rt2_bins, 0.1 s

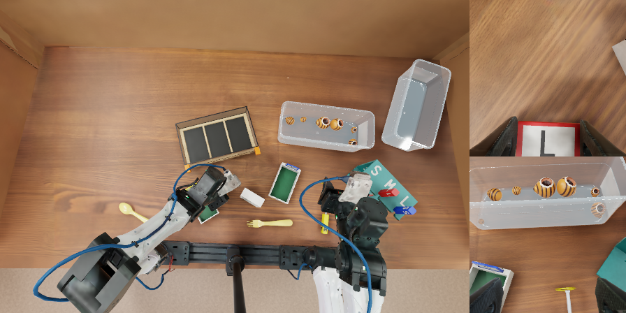R 229 -283 185, 76 -11 -64, -14 -99 0, 62. L 214 52 16, 25 -36 -90, -82 -57 0, 43. Camera 156 9 862, 20 0 -98, 4 -100 0

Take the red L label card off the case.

0 128 128 128 128 128 128 87 128 128 126 128 128 128 169
